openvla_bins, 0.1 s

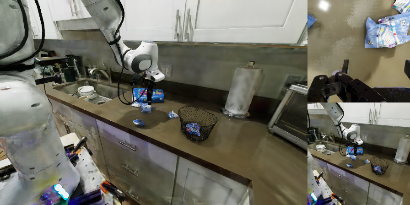R -23 -15 806, 0 78 62, 3 -62 78, 87. Camera 448, 1 -89 -45

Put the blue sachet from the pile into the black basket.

126 128 130 128 128 128 255
